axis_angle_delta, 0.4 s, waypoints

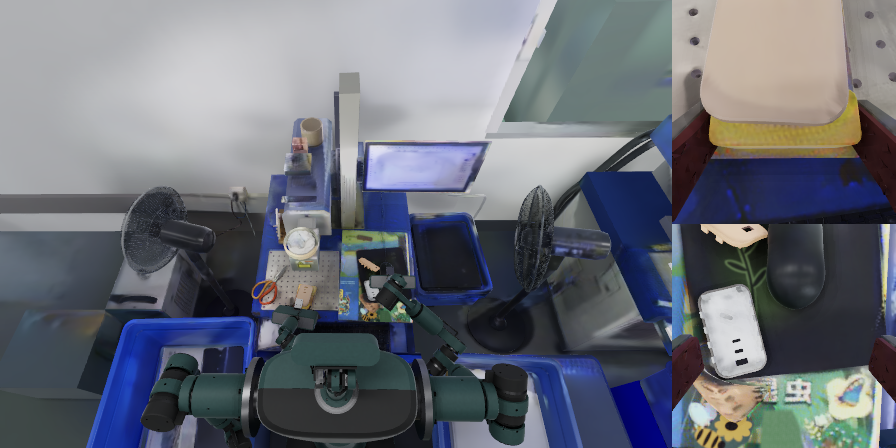R 444 -180 229, 39 0 -92, -1 -100 -1, 75. L 377 150 148, 64 -11 -76, -17 -99 -1, 54. Camera -126 -17 1490, 55 2 -83, 1 -100 -2

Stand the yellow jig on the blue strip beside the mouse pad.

right position: 0.0 0.0 0.0; rotation: 0.46 0.41 -0.79 0.1; gripper: 7.5
left position: 0.8 -4.1 2.3; rotation: 0.24 0.35 0.90 1.0; gripper: 1.4
